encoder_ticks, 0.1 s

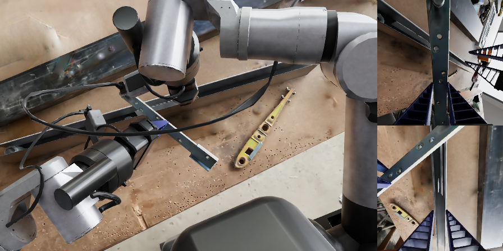R joints 59 -174 -86 -83 -116 83 -113, 402 -75 177, 0 0 -100, 100 -10 0, 24. L joints -60 68 -42 -137 73 57 -22, 333 3 175, 34 -62 -71, 33 -62 71, 26. Camera 189 -1 891, 17 -7 -98, -38 -92 0
2717,68,1067,1101,728,2992,759,24,1369,2827,1574,486,2882,2695,1801,26

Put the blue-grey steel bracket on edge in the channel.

2748,92,1055,1099,679,2981,800,24,1369,2827,1575,486,2882,2694,1801,0
